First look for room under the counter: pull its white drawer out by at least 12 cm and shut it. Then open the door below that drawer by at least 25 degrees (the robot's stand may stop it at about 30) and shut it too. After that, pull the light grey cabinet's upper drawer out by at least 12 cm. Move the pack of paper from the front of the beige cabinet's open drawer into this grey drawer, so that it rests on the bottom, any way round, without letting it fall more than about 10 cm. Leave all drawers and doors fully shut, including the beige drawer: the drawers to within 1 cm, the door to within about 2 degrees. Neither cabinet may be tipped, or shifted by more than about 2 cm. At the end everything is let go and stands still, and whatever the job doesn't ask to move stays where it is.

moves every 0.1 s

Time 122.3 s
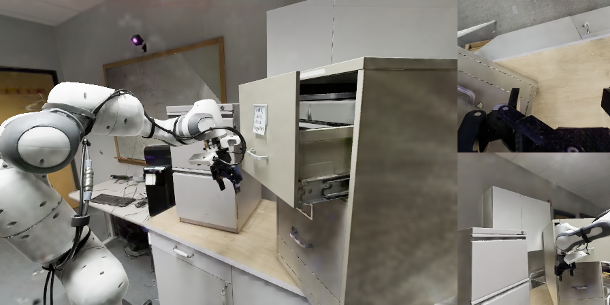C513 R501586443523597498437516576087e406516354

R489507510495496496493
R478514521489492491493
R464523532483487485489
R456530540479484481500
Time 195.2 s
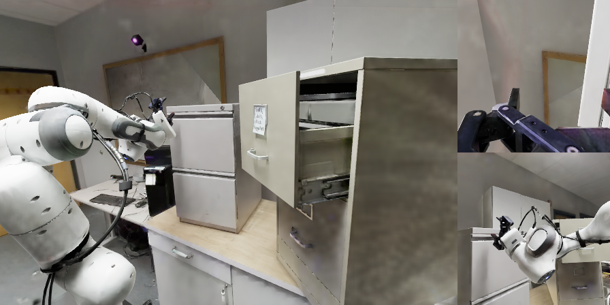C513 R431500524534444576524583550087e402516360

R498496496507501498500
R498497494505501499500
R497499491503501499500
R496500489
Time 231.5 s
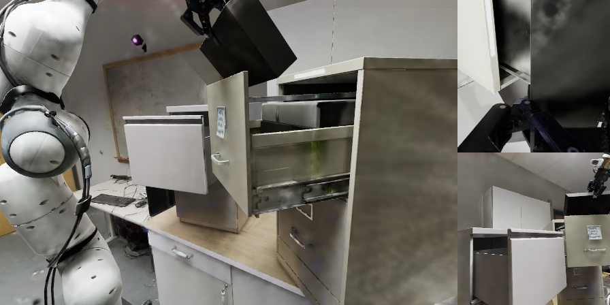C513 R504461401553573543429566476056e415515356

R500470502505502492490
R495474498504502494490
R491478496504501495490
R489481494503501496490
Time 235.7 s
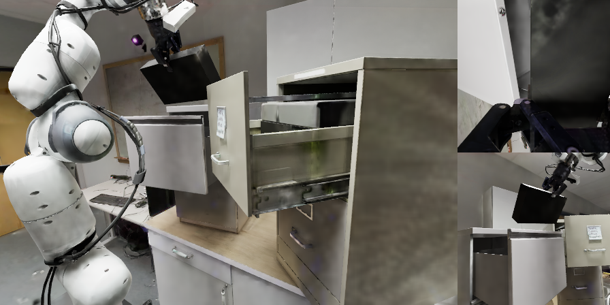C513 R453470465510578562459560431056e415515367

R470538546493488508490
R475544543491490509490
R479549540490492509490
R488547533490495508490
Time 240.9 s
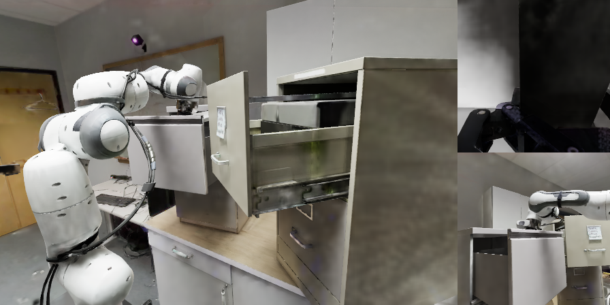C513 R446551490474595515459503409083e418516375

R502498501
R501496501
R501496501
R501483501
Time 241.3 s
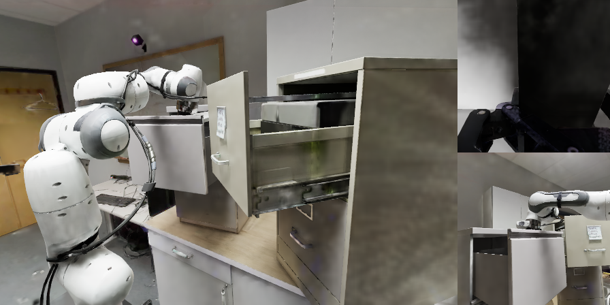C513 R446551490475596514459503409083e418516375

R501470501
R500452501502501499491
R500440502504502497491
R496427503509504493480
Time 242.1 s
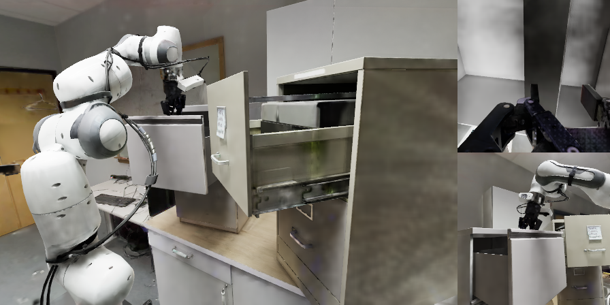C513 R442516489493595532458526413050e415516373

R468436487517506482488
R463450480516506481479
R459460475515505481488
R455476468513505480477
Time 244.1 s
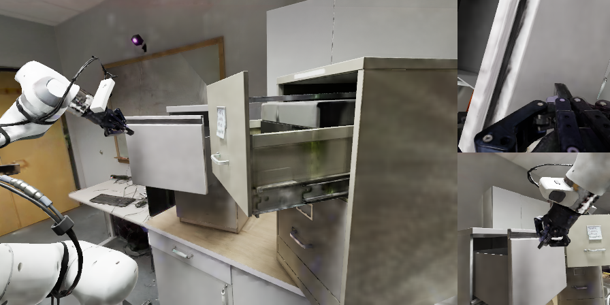C513 R407527463553562558498569427000e383537316

R498498503504500501500
R498499502503500501500
hold
hold
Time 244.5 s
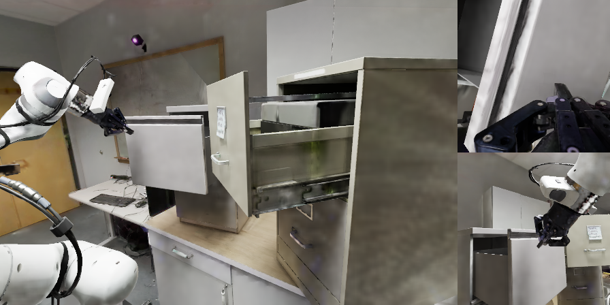C513 R406527463553561559498571429000e383537315

hold
hold
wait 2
R506501510
R512501519500499501500
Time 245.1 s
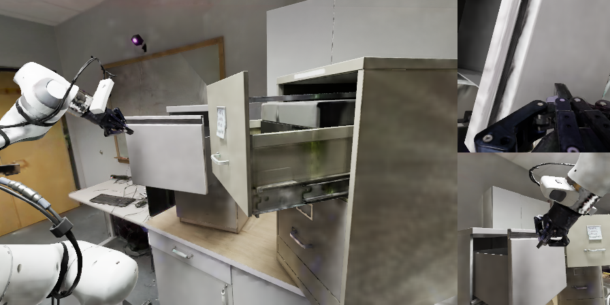C513 R406527464553560560498571430000e383537316

R517502526
R520502531
R519501530499499501500
R515500527
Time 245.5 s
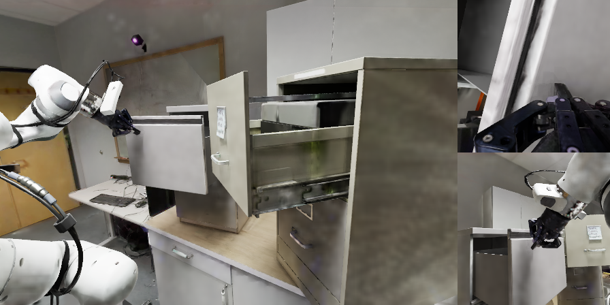C513 R411528470551561561498572430000e384534319

R512497523
R511495522499498500500
R511494524
R513494528
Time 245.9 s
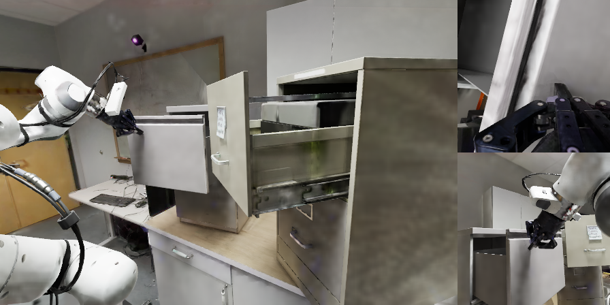C513 R412529473550561561498572431000e385532321

R518494541499497501500
R524494553499497502500
R531494567499496503500
R536494578500495503500
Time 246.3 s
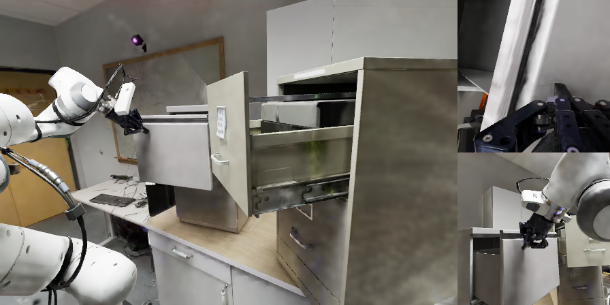C513 R415529480549561562497573431000e386529327

R539494585500494503500
R540494588501494504500
R540494588502493504500
R539494587503493504500
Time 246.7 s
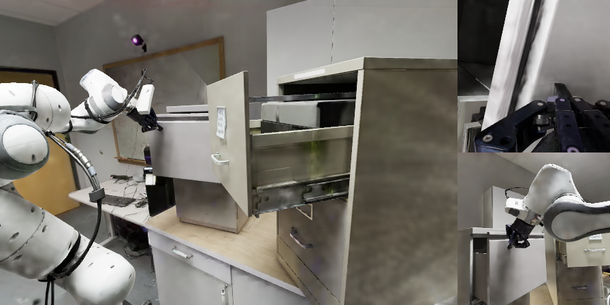C513 R425529503543561566497574433000e392520344

R538494584504493504500
R538494582504493503500
R534494572504494503500
R530494564504495502500
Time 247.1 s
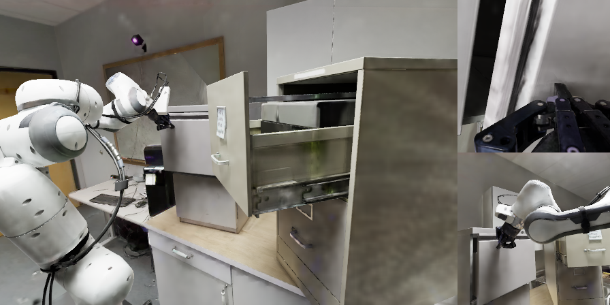C513 R433529521537560571497577437000e401516360

R525494553503496502500
R521494545503497502500
R519494538502497501500
R517494534502498501500
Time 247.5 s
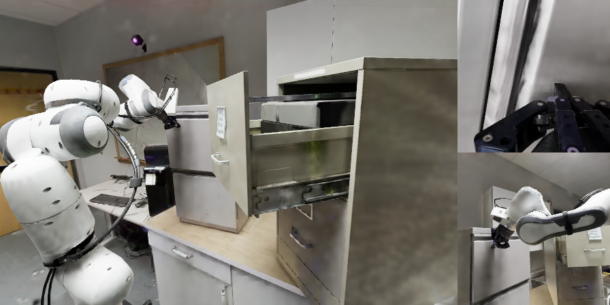C513 R438529531535559573496579439000e406516368

R514494527
R511494522
R509494517
R508494514
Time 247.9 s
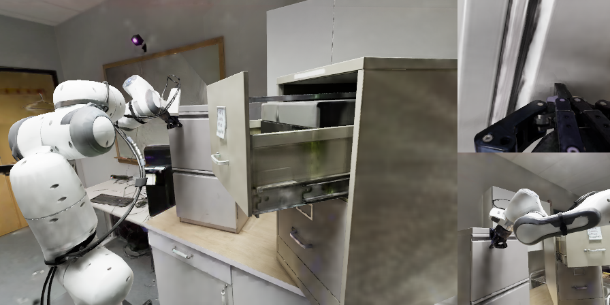C513 R439529534534559574496579439000e408516371

R512488498500502499500
R515482482499505498500
R520477462497509496500
R523474443495513495500
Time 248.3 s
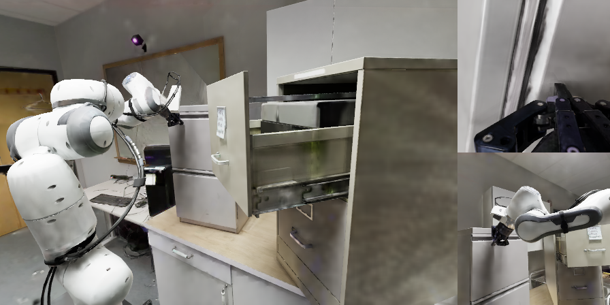C513 R442525531537557573495580440000e407516369

R525473424493516495500
R525473411493518495500
R526476403493519495500
R526480399494520496500e468510443
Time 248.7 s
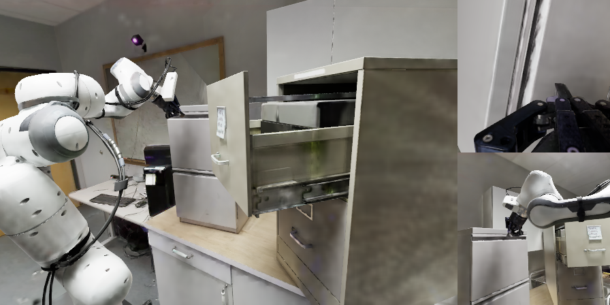C513 R448514511550558564491577437000e400517358

R526484398495520497500e469513444
R526486398495520497500
R524489399496520498500
R523490400496520498500
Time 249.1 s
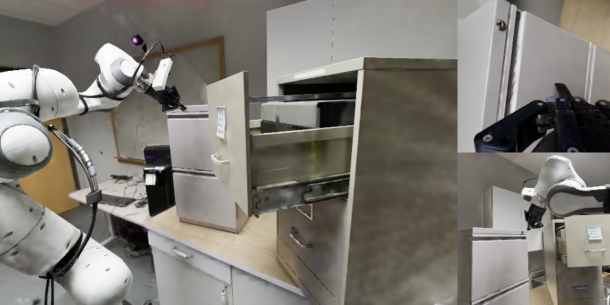C513 R456506485563558552482576437000e392520345

R523491401497520499500
R524492401497520499500
R526493401498520499500
R527494402498520499500
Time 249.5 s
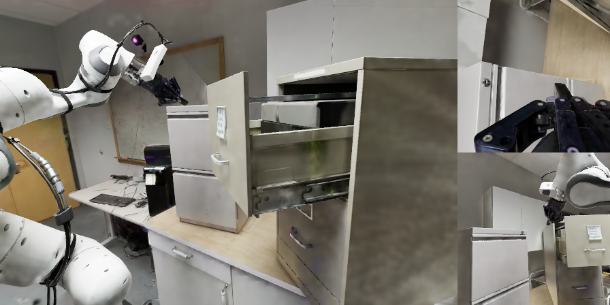C513 R463501458573556539473576441000e385525335

R529496407498519500500
R531497411498519500500
R535500425497517500500
R537502437497515501500
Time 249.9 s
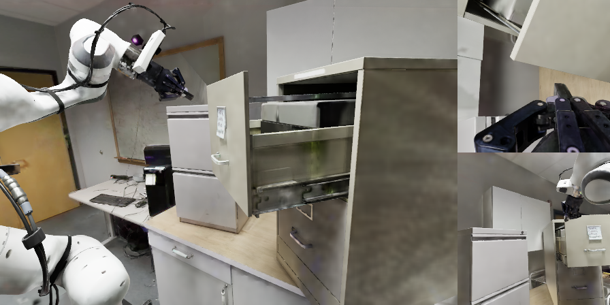C513 R473497436579555526464577448000e379530330

R527506458496510501500
R515507474496506502500
R505508484496503502500
R501507488496502501500
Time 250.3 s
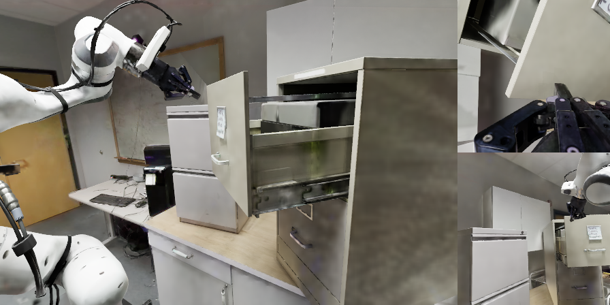C513 R478497430581555522461577450000e378530330

R500507488496501501500
R500507488496501502500e500502496
R499506490497501501500
R499503492
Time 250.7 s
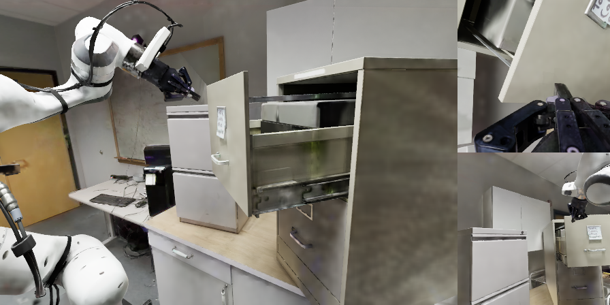C513 R479498428581556519460575448000e378531330

R500502496
R500501498
hold
hold
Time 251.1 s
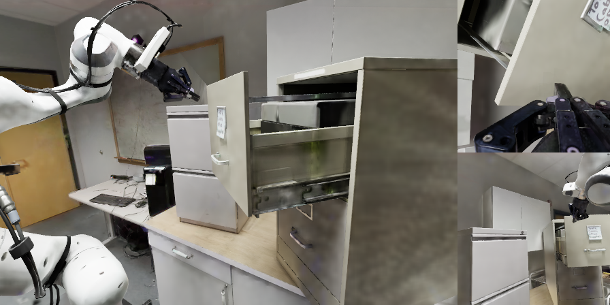C513 R478498427581556518460575448000e378531329

hold
hold
hold
hold
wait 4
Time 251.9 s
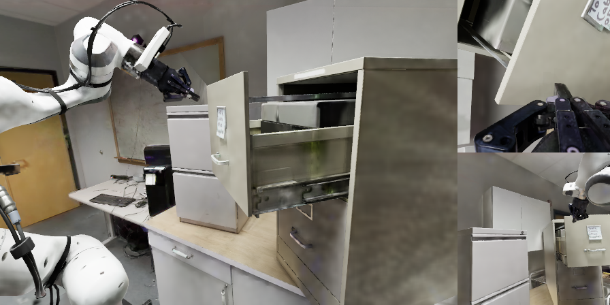C513 R478498427581556519460575447000e378531329

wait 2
R511499500501502500500
R522497499501503500500
R529497500501504500500
R533495503502504499500
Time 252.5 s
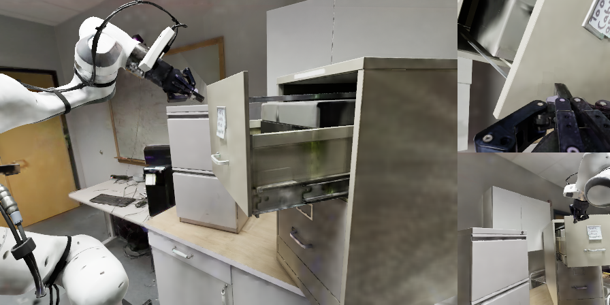C513 R483499425580557517458574448000e379530329

R530493507502504498500
R527491509503503498500
R523491510503503498500
R523490511503503498500
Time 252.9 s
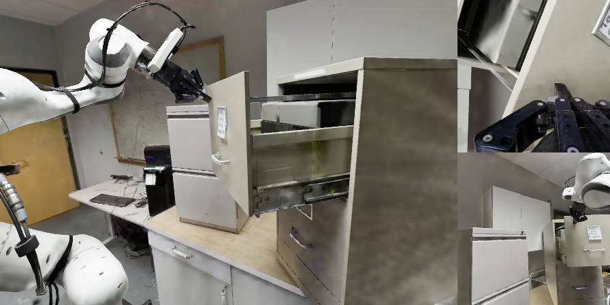C513 R488500426581557515457574448000e381529331

R528490512503503497500
R533490514503503497500
R549490519503503496500
R564490524504503495500
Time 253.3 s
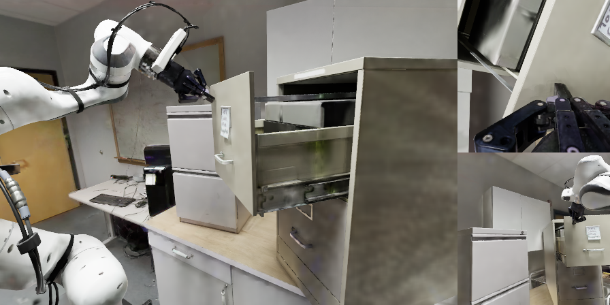C513 R491500427581557514457575449000e382527333

R579490528504503495500
R591490531504503494500
R597490533504503493500
R599490534505502493500
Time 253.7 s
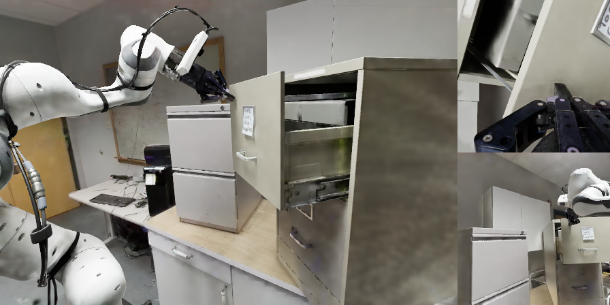C513 R509500432584554513458577451000e389522341

R599490534505502492500
R597490533505501491500
R590490531505500491500
R584490529505500491500
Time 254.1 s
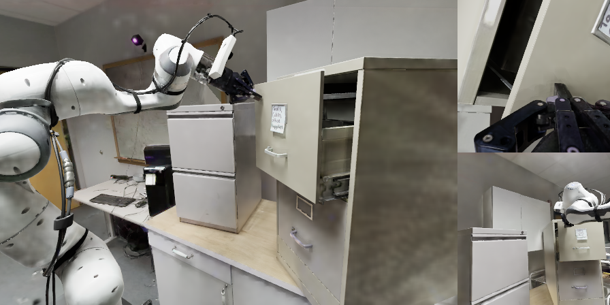C513 R531500439587548513463580453000e399517351

R572490526505499491500
R563490523506499491500
R552490520506499491500
R544489517506499492500
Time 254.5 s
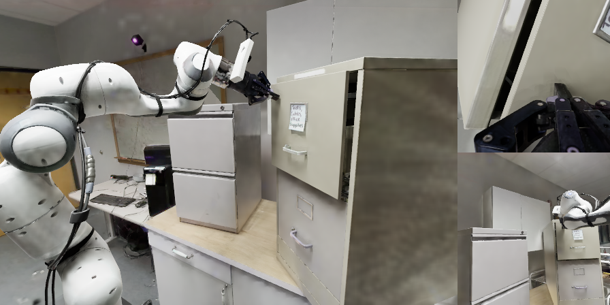C513 R545500443590542514468583454000e407516357

R538490516505498493500
R536490515505498493500
R529490512505498494500
R524490511504499495500
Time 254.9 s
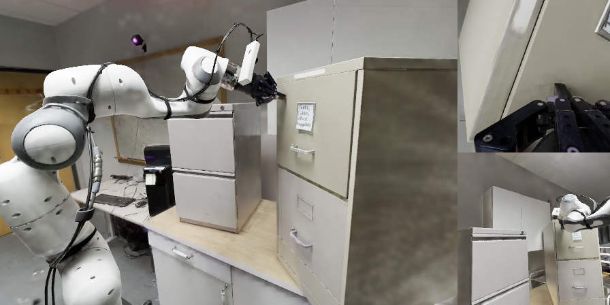C513 R551500445591539516472585455000e410515359

R520490509504499496500
R517490508504499497500
R503485507504499497524
R491481506505499497524
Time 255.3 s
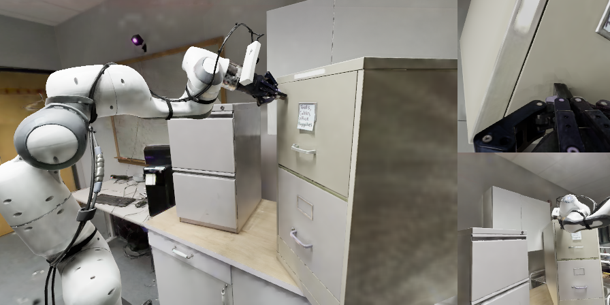C513 R551499446591538516473585455006e410515360

R475476505505498497540
R463473501505498497540
R452473497504498498540
R446477492504499499540
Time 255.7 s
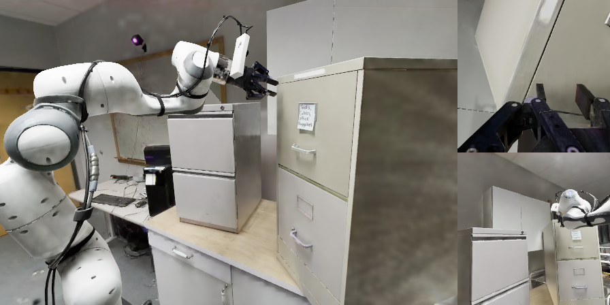C513 R542491448592534520477587456044e407516357

R444484489503500500540
R445488489503500501538
R460496490503500502529
R475501492503501502520
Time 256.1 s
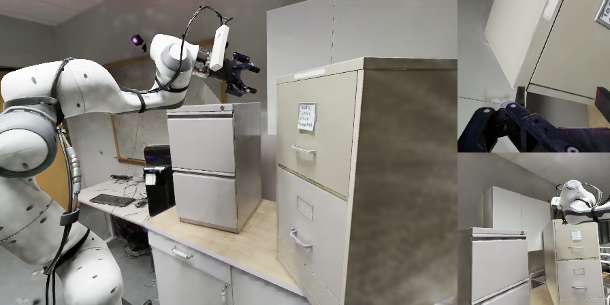C513 R529486446592532522480588456081e399517352

R488506494503501503510
R495507496503501503500
R497507497503501503500
R497505497503501503500
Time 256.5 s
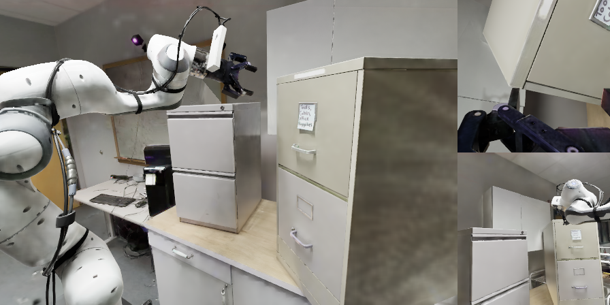C513 R527487446592533522479588457087e398517351

R497503497502501502500
R497501497
R498500497
R499500498
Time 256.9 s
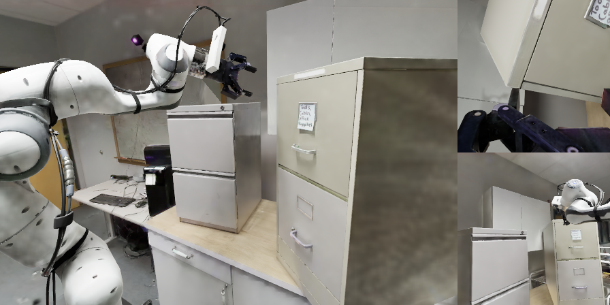C513 R527487445592534522477588459087e397518350

hold
hold
hold
hold
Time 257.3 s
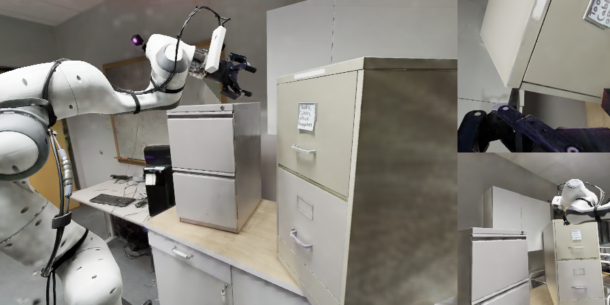C513 R527488445592534521477588459087e397518350

hold
hold
hold
hold
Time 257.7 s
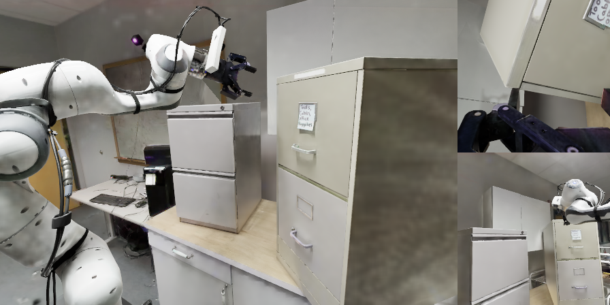C513 R527488445592534521477588459087e397518350

hold
hold
hold
hold
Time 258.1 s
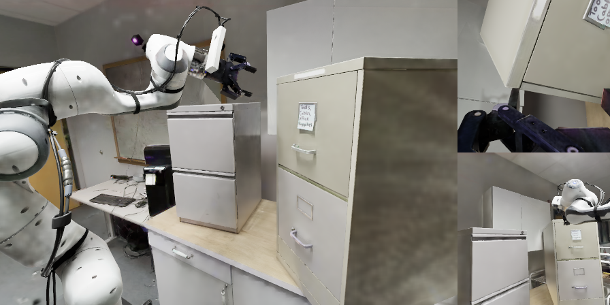C513 R527488445592534521477588459087e397518350

hold
hold
hold
hold
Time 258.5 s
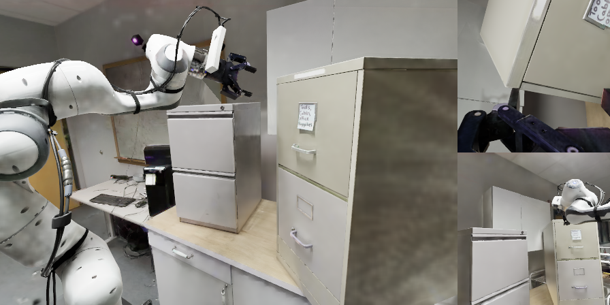C513 R527488445592534521477588459087e397518350

done
